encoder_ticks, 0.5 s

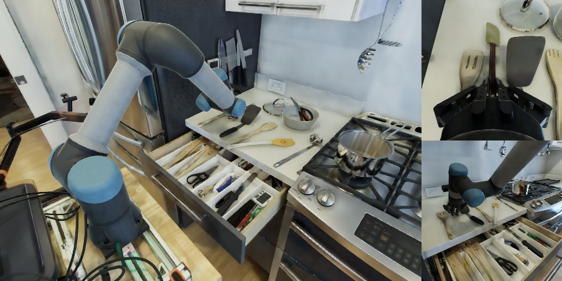R joints -174 -42 89 -163 -92 4, 768 208 25, 45 1 -89, 2 -100 0, 17. Camera -68 -505 632, 55 60 -58, 72 -69 -3
70,1565,3056,193,999,2098,17

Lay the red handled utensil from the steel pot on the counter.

70,1565,3055,193,1000,2098,42
